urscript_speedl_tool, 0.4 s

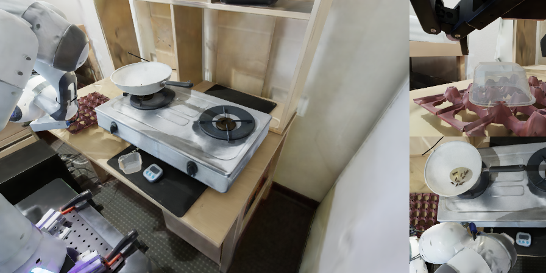R -697 526 865, -18 44 88, 98 3 18, 85. Camera 624, 0 65 76, 100 1 0

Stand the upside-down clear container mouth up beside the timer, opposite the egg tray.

speedl(in_tool([-0.006, -0.001, 0.028, 0.00, 0.00, 0.01]), a=5)
rq_move(68)
